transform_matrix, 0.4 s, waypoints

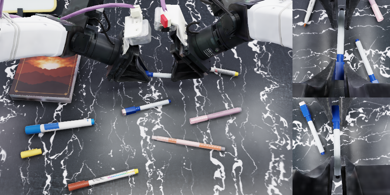R 351 -75 70, 5 75 -66, 100 -9 -3, 8. L 357 -14 56, -7 -90 -42, -100 6 3, 11. Camera -117 -2 701, 54 -2 -84, -2 -100 1
right matrix: 0.075 0.996 0.048 0.351 0.653 -0.085 0.752 -0.075 0.753 -0.025 -0.657 0.070; gripper: 0.008
left matrix: -0.001 -0.998 -0.066 0.357 -0.423 0.061 -0.904 -0.014 0.906 0.027 -0.422 0.056; gripper: 0.011

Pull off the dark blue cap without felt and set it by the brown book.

right matrix: 0.152 0.984 0.098 0.345 0.723 -0.178 0.667 -0.104 0.674 -0.031 -0.738 0.067; gripper: 0.000
left matrix: 0.051 -0.999 0.004 0.360 -0.484 -0.028 -0.875 0.013 0.874 0.043 -0.484 0.059; gripper: 0.000
